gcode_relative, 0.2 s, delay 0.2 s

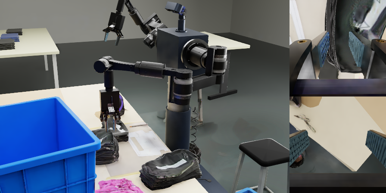R 298 -489 426, 29 -2 -96, 64 -74 21, 84. L 491 228 135, 0 0 -100, 100 -5 0, 32. Camera 851 1742 872, -32 -88 -34, -94 34 0

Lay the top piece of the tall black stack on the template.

T2 G91 G1 X0.3 Y-0.9 Z-7.4 A0.0 B0.0 C0.0 S31.7
